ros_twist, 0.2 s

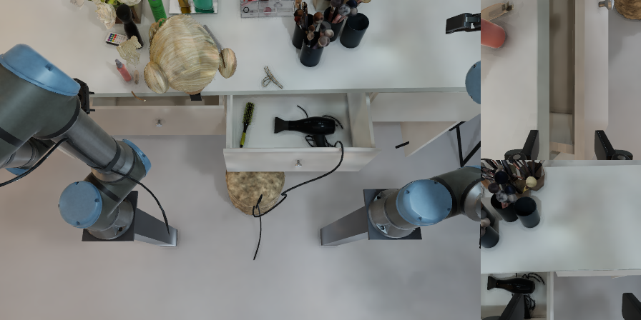R 377 -513 419, 45 -2 -89, -2 -100 2, 88. L 400 558 22, 38 -18 -91, -92 0 -39, 55. Camera -160 16 1117, 30 1 -95, 0 -100 -1

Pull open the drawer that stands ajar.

right_twist: {linear: {x: 0.000, y: 0.000, z: 0.000}, angular: {x: 0.00, y: 0.00, z: 0.00}}
right_gripper: {position: 0.088}
left_twist: {linear: {x: -0.012, y: -0.002, z: -0.090}, angular: {x: 0.00, y: 0.00, z: 0.00}}
left_gripper: {position: 0.055}
